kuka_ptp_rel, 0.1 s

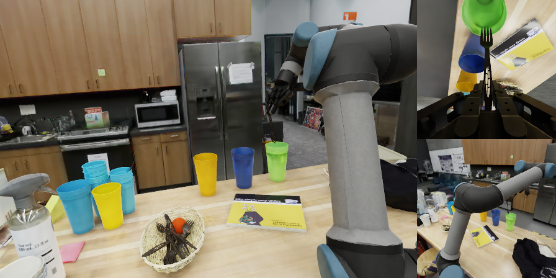R joints -205 -64 51 -51 -62 43, 611 -10 298, -16 59 -79, -96 -26 0, 11. Camera -202 454 433, 94 -24 -25, -27 -96 -8

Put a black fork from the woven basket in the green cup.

PTP_REL {A1 -0.13, A2 -0.08, A3 3.49, A4 -3.31, A5 -0.08, A6 -0.13}
GRIP(0.5)
